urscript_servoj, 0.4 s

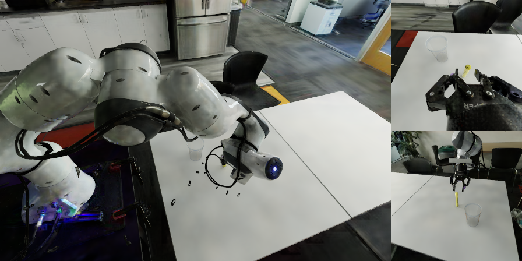R joints -24 57 13 -91 41 127 43, 632 1 123, 1 70 -71, 100 -1 0, 54. Camera 295 -441 849, 25 64 -72, 94 -35 1
servoj([-0.4254, 0.9981, 0.2314, -1.5893, 0.7098, 2.2228, 0.7423])
rq_move(98)

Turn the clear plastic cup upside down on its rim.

servoj([-0.4881, 1.0493, 0.1934, -1.4637, 0.6447, 2.0904, 0.7364])
rq_move(86)
